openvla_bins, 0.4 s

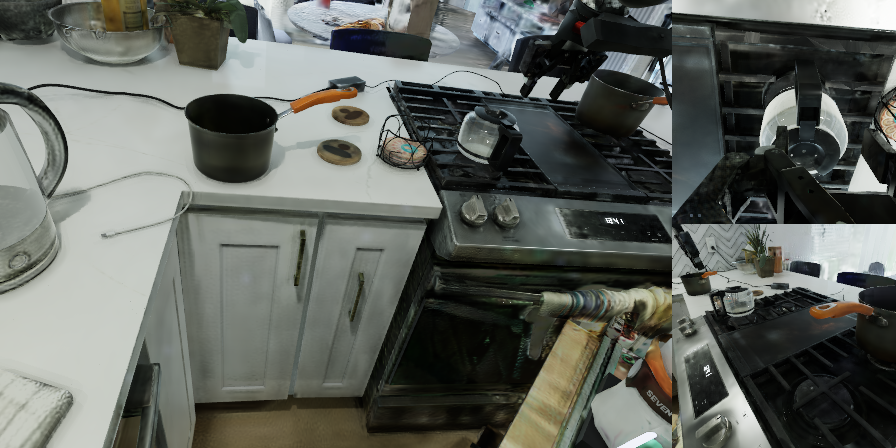R 382 -246 789, -17 58 80, -98 -3 -19, 58. Camera 469, 15 -77 -62

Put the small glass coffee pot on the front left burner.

done
